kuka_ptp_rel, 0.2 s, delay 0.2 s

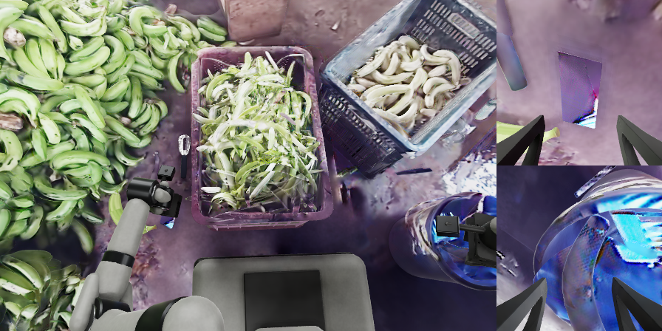R joints -102 91 -116 -110 5 27 -70, 196 -422 316, -26 -9 -96, 92 -33 -22, 55. L joints -2 50 -12 -103 47 77 4, 353 341 80, 3 1 -100, -18 -98 -1, 62. Camera 177 114 1032, 31 -3 -95, -2 -100 3

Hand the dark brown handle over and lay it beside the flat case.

R: PTP_REL {A1 0.70, A2 -0.13, A3 -0.19, A4 0.18, A5 0.16, A6 -0.08, A7 1.00}
R: GRIP(55.3)
L: GRIP(62.4)
